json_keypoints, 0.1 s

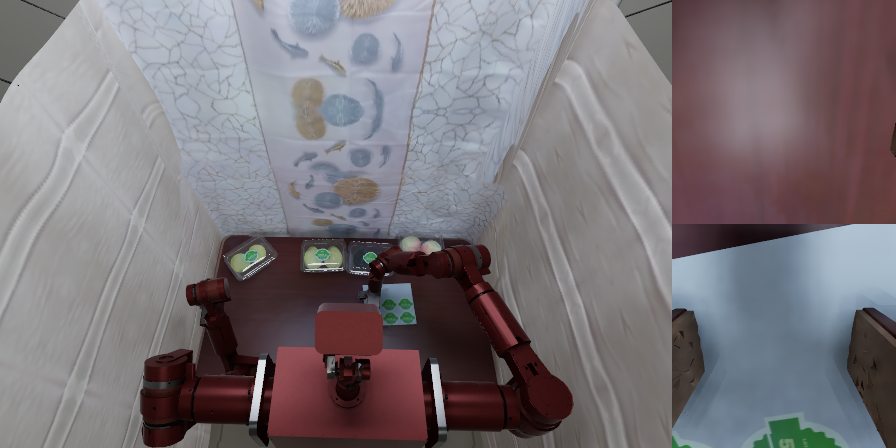R 403 -90 12, 0 -1 -100, 99 -11 0, 48. L 333 416 129, 24 1 -97, 97 -2 24, 74. Camera -130 0 1373, 54 3 -84, 3 -100 -2
{"right": {"points": [403.5, -88.8, 132.2, 369.3, -86.2, 12.3, 436.9, -93.4, 12.1]}, "left": {"points": [304.6, 414.4, 245.6, 379.0, 414.8, 140.4, 287.8, 416.9, 117.9]}}

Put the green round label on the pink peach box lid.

{"right": {"points": [403.9, -89.0, 157.6, 373.4, -86.7, 37.6, 433.7, -93.1, 37.5]}, "left": {"points": [304.6, 414.4, 245.7, 379.1, 414.7, 140.5, 287.8, 416.9, 117.9]}}
